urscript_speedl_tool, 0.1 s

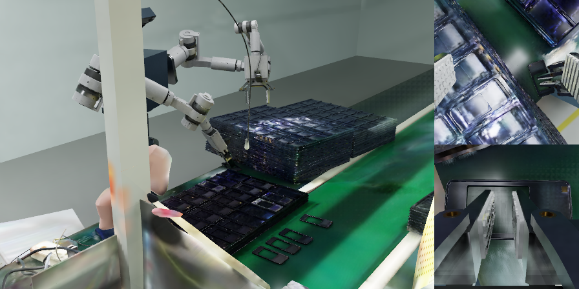R 59 829 2034, 48 85 24, 45 0 -89, 14. L 169 547 1999, 4 94 -34, -99 1 -10, 79. Camera 849, 0 34 94, 100 0 0

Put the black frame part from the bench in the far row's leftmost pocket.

speedl(in_tool([0.000, 0.000, 0.000, 0.00, 0.00, 0.00]), a=5) # right
rq_move(194) # right
speedl(in_tool([0.000, 0.000, 0.000, 0.00, 0.00, 0.00]), a=5) # left
rq_move(0) # left
